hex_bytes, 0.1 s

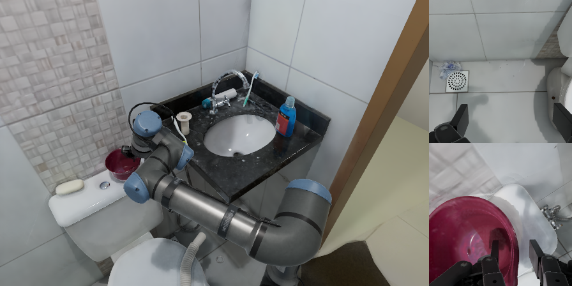R -277 749 721, -30 87 38, 95 28 12, 34. L -580 771 186, -29 88 38, 80 0 60, 88. Camera 701, 0 68 74, 100 -1 0

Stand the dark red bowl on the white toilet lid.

8008008007F27FC7FAFFF800800800800800800002
